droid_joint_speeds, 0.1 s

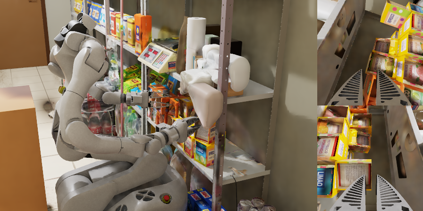R joints -110 -29 5 -116 -68 15 -16, 481 -182 225, 91 42 0, 0 0 100, 29. L joints 106 60 18 -124 33 11 27, 480 169 224, 93 -37 -4, -15 -26 -95, 38. Camera -303 -1646 915, 35 87 -34, 93 -37 0

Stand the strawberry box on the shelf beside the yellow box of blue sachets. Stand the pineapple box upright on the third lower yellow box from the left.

[0.00, 0.00, 0.00, 0.00, 0.00, 0.00, 0.00, 0.76, -0.25, -0.06, 0.25, 0.09, 0.49, 0.18, -0.08, 0.74]
